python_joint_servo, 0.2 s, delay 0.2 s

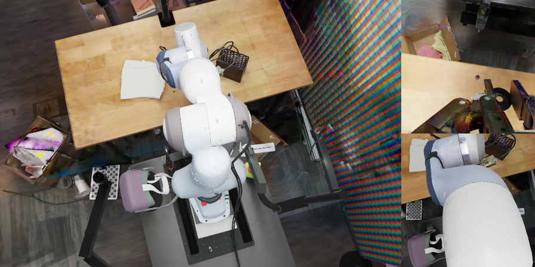R joints -2 2 -5 -137 -7 117 -12, 384 -71 162, -39 -6 -92, -16 99 0, 23. Camera -120 58 1422, 25 -6 -97, -26 -97 0
arm.servo_j([-0.030, 0.029, -0.088, -2.387, -0.131, 2.034, -0.208])
arm.gripper.move(0.023)

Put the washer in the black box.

arm.servo_j([-0.098, 0.042, -0.154, -2.304, -0.042, 2.068, -0.175])
arm.gripper.move(0.000)
